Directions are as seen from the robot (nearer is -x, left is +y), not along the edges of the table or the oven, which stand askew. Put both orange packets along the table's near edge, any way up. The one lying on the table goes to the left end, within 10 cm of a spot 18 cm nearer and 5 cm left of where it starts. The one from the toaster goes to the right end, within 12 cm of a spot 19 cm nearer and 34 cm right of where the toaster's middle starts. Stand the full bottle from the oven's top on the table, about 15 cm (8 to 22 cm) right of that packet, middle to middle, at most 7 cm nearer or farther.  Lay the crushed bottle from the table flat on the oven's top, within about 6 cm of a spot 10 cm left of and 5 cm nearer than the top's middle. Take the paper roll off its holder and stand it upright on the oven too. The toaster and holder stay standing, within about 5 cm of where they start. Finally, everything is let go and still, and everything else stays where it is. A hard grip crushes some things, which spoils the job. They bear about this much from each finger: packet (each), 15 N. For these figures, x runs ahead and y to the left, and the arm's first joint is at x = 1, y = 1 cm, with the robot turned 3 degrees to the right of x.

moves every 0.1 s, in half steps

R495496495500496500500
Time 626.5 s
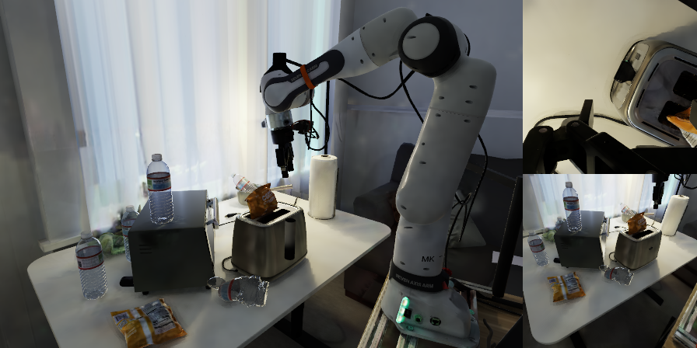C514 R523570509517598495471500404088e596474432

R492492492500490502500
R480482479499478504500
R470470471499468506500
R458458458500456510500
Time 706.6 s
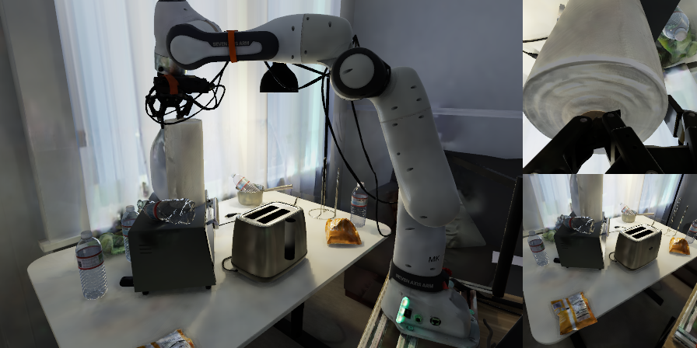C514 R427524491481591537412500453043e554488439

R498508500
R498508500
R498508500498502500514
R498508500498502500512
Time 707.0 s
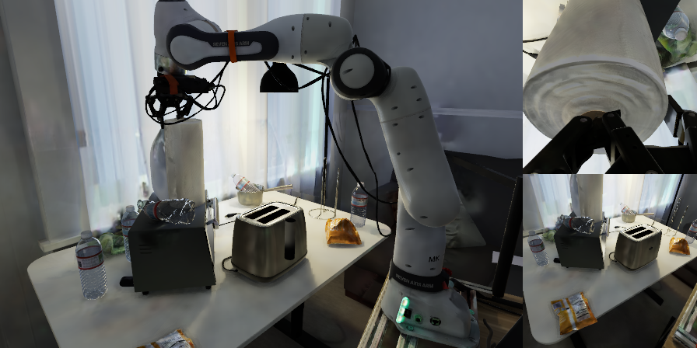C514 R427524491481591537412500453046e554488439

R498508500498500500512
R498506500498500500506
hold
R498492498
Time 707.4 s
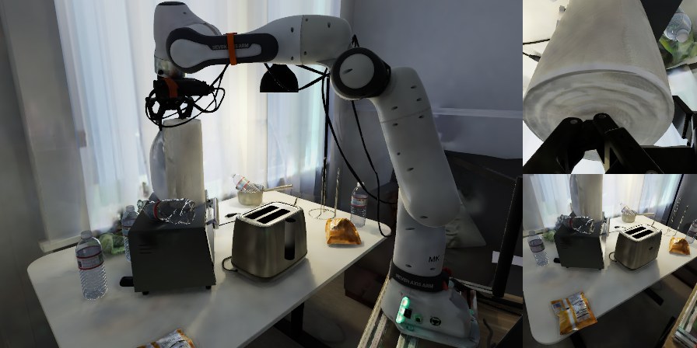C514 R427526491481591537411500454055e554488439

R498492498
R498492498
R498492498
R498494498
hold
R500496498
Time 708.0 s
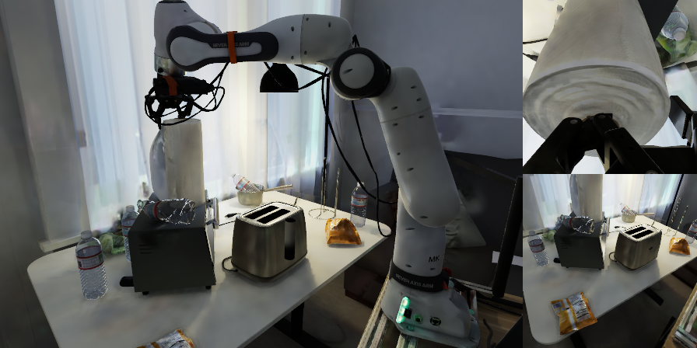C514 R427524491480591536411499454055e554488439

R503494497
R506484493
R509476488
R512466482501498496507
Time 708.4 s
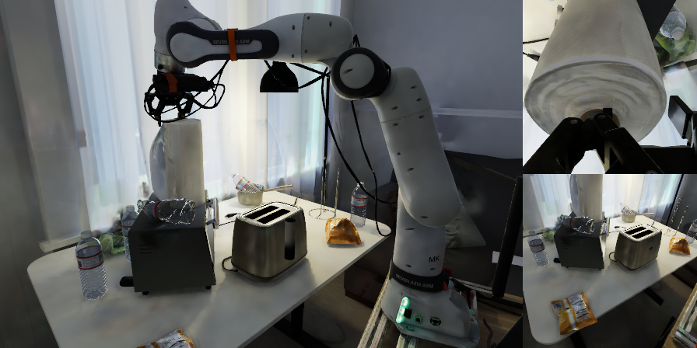C514 R427522490480591536411499454055e554488439

R517458479501498496507
R530454474501498496519
R543452471501498496513
R567450464501498496524
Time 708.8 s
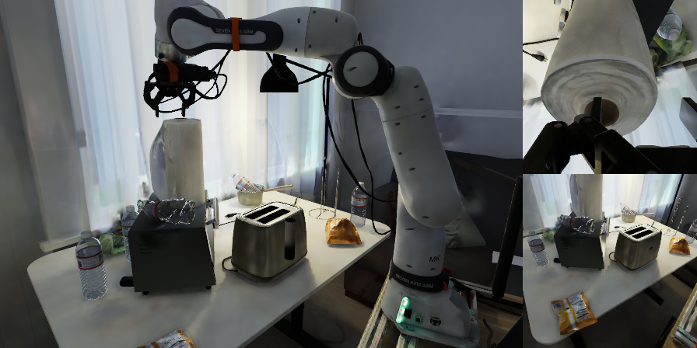C514 R430515486480591536411499454074e556487437

R585452457500498498515
R594460453501498496513
R598468454501498496505
R584482461
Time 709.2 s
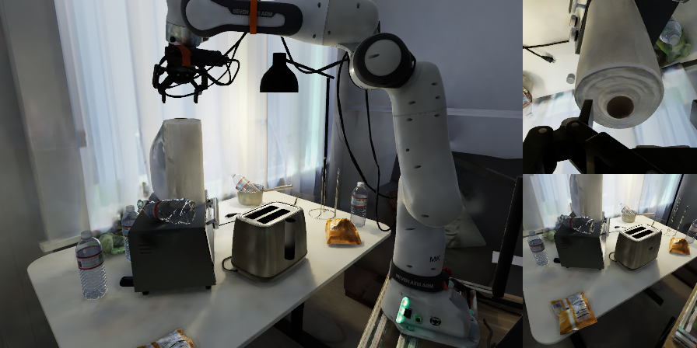C514 R440506481479591536411498454088e565482434

R568496468
R548508478
R532516486
R521518490
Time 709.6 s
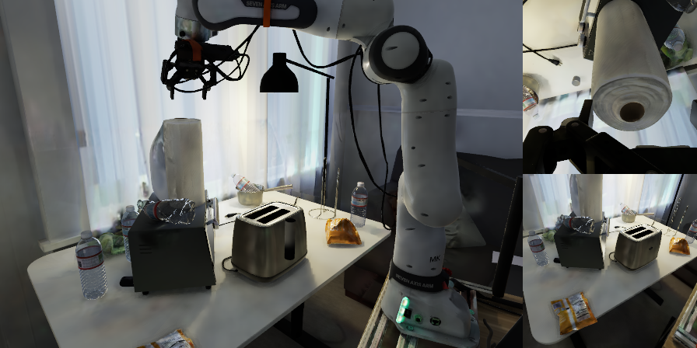C514 R446505478480591536412499453088e571479432

R512516492
R510512494
R510510494
R507506495
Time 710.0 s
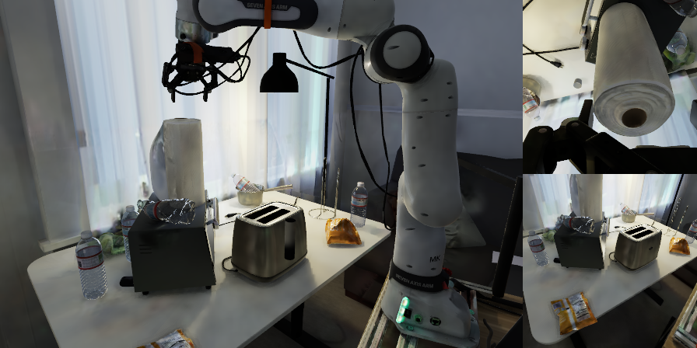C514 R447506478481591536412500453088e572479432

R505504497
hold
R499500504
R499498506
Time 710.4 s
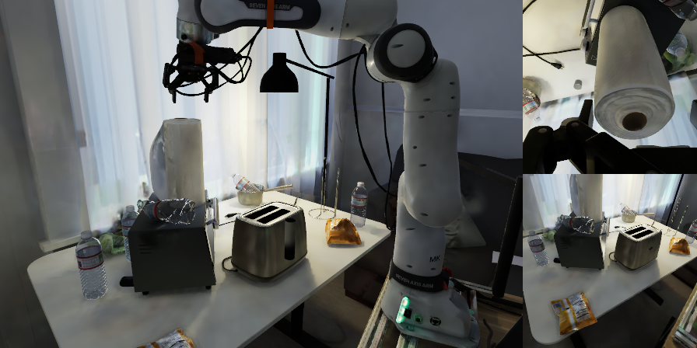C514 R447507477481591536412500453088e573478432

R498498508
R497498505
hold
hold
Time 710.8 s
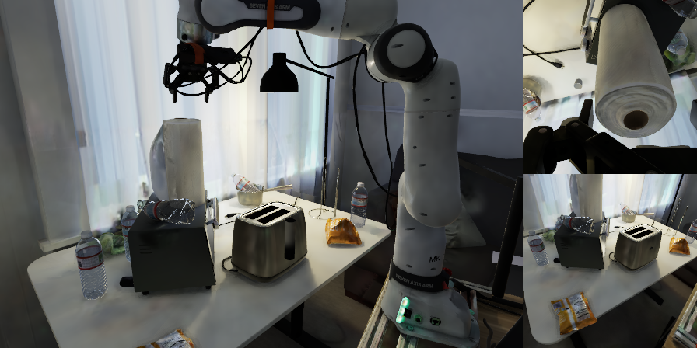C514 R447506478481591536412500453088e573478432

hold
hold
hold
hold
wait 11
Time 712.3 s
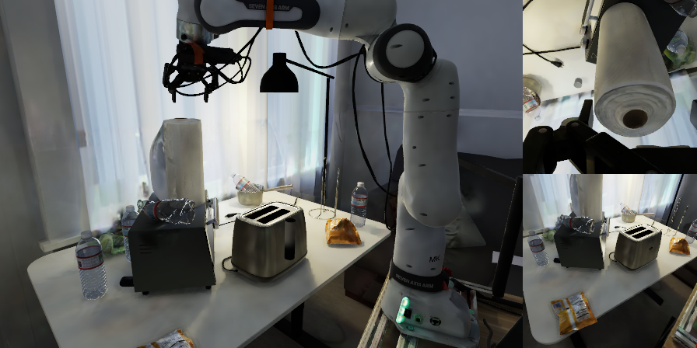C514 R447506478481591536412500453088e573478432

hold
hold
hold
hold
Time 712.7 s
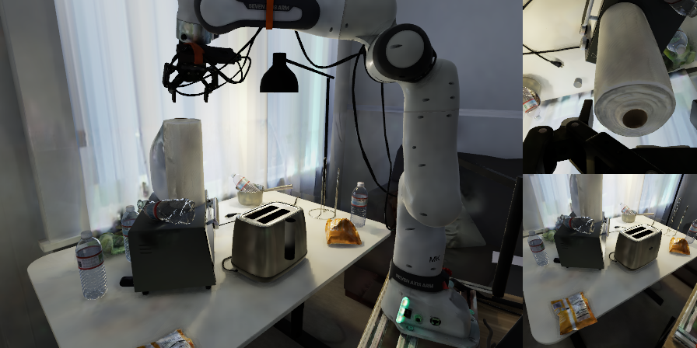C514 R447506478481591536412500453088e573478432

done
